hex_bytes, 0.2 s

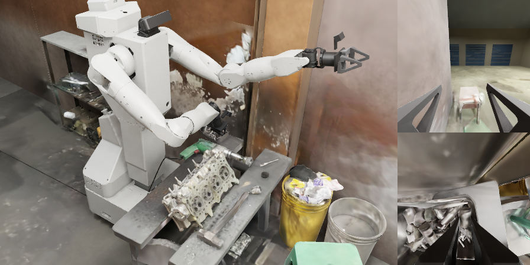R 138 1260 1827, 33 92 23, 69 -7 -72, 21. L 617 589 1340, 78 -21 -59, -60 0 -80, 89. Camera 1305, 0 56 83, 100 0 0

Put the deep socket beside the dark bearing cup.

81F7F37E57F280A7F3FFF800800800800800800028
